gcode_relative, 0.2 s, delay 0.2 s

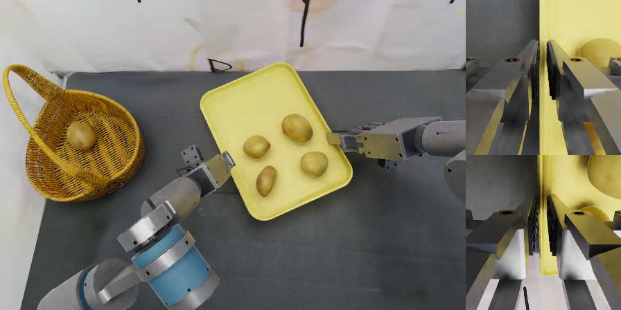R 532 -119 82, 32 41 -85, -47 85 24, 8. L 472 97 83, 49 -9 -87, 46 -82 34, 7. Camera 262 -3 768, 30 12 -95, 9 -99 -9

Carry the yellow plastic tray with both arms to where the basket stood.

T1 G91 G1 X-1.6 Y-11.1 Z-0.4 A0.0 B0.1 C-1.3 S0.0
T2 G91 G1 X3.2 Y-10.5 Z-1.0 A0.0 B0.1 C-1.1 S0.0
